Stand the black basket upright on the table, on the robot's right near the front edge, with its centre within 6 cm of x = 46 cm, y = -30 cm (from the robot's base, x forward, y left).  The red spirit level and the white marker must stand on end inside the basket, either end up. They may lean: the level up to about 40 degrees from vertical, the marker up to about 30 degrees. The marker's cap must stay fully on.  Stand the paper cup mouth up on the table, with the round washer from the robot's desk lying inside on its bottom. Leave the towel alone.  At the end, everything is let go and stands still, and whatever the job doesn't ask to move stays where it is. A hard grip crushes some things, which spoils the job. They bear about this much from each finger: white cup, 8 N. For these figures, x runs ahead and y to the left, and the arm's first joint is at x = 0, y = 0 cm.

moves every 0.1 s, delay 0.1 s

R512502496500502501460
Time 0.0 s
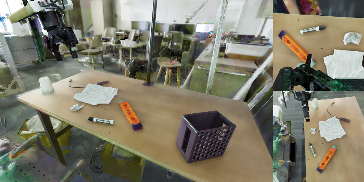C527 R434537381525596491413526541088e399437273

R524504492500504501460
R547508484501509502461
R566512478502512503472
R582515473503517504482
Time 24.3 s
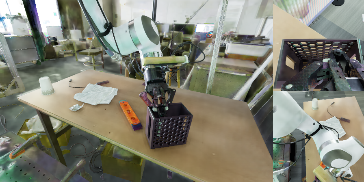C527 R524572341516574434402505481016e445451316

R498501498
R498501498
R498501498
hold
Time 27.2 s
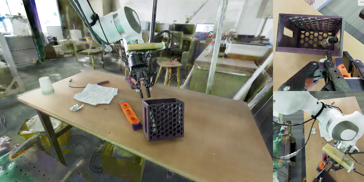C527 R508567368523577440405505470026e440452321

R452533572496493504500
R460532561496497504500
R467530552496500503500
R478526535496502502500
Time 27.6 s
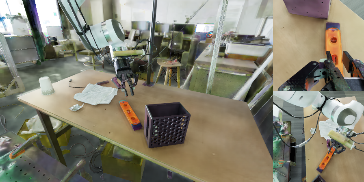C527 R493578389527577442408503460026e439460332

R487523521496503502500
R494513510496503502500
R497503505496503502500
R497496503497503501500
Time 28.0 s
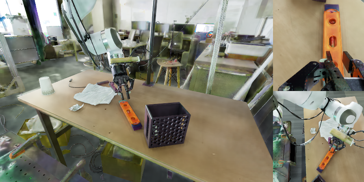C527 R489586395527577442408502460026e440467339

R497492502497503501500
R497492501497502501500
R496492500497502501500
R496494501497501501500
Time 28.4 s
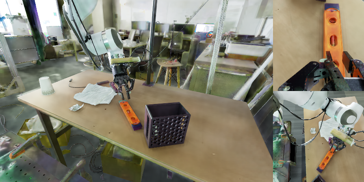C527 R489586395526576441408502462026e441468340

R497497501
hold
hold
R502501499
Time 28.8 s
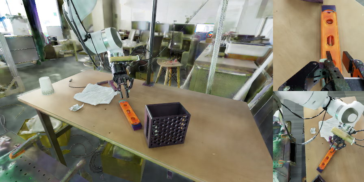C527 R488585396525575439407501463026e440469341

R502500499
R501499499
hold
hold
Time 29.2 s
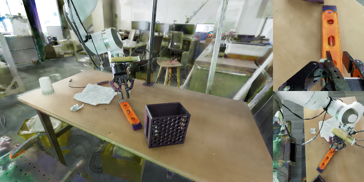C527 R489585396525575439407500462026e440469341

hold
hold
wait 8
R502505495501500500540
R503512491501500500540
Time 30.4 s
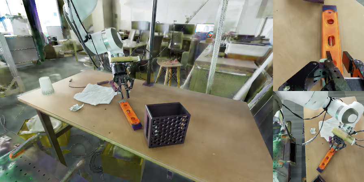C527 R489585396525575439407500462028e440469341

R505522486501500500540
R507531482501500500531
R508534482501499500521
R508534484502499500511
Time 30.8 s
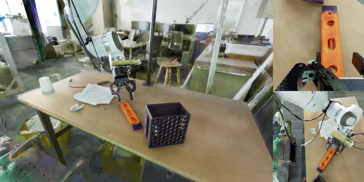C527 R490589392525575438407499462064e441469341

R508530488
R508526491
R507519495
R506514499
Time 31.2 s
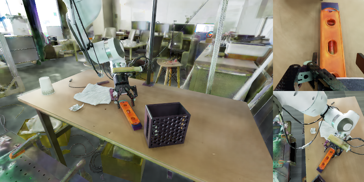C527 R490596387523575438407498462071e442470341

R505510501
R505509502502499498500
R505509502502499498500
R505509502
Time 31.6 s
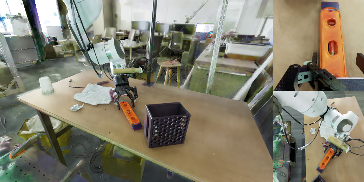C527 R491597387523575438407498462071e442470341

R504508501
R501507501
R500504501
R499501501
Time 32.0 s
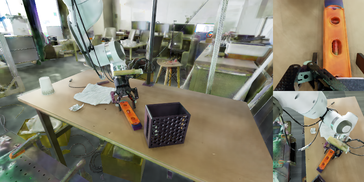C527 R492599387525576440408500461071e443471341

hold
hold
hold
hold
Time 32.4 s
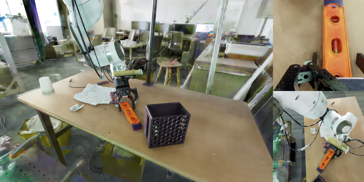C527 R492599387525576440408500461071e443471341

hold
R501499500500500500460
R501499500500500500460
R500499500500500500460
R500499500500500500460
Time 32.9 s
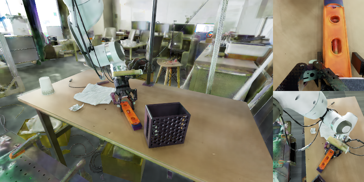C527 R492599387525576440408500462051e443471341

R500499501500500500460
R500499500500500500460
R500499500500500500460
R500499500500500500460
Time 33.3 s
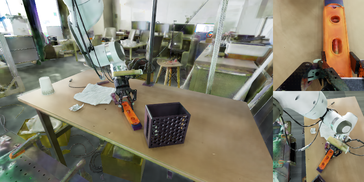C527 R492599387525576440408500462044e443471340

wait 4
R500487501
R501474501502501501490
R506452501511502504490
R511434500518503508490
R519421496530504513490
